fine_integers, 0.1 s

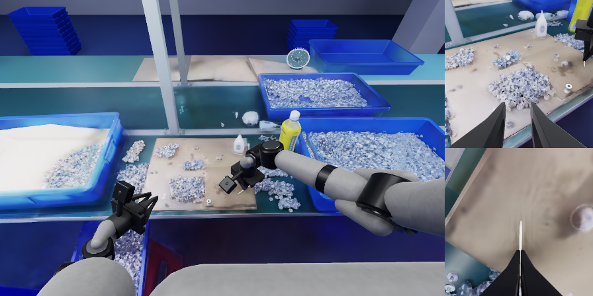R 521 -32 30, -2 1 -100, 77 64 -1, 1. L 410 256 141, 83 -47 -29, -50 -87 0, 23. Base. Camera 65 60 690, 70 -1 -71, -1 -100 1
52104,-3167,2980,-13246,-28220,-11,51,41019,25569,14077,22288,-5953,16504,2310,0,0,0

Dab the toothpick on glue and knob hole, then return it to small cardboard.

52190,-3146,2933,-13160,-28273,-124,1226,41027,25548,14060,22292,-5943,16530,2399,-5,-12,-3
